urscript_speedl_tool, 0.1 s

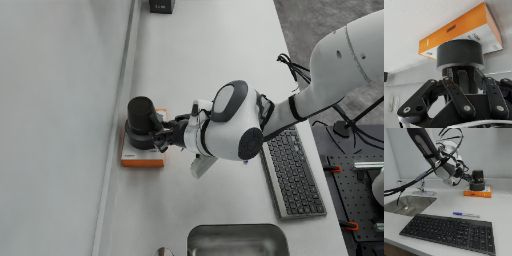R -95 745 536, -63 58 52, -64 0 -77, 41. Camera 865, 0 81 59, 100 0 0

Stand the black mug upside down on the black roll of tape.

speedl(in_tool([-0.007, -0.005, -0.212, 0.00, 0.00, 0.00]), a=5)
rq_move(119)
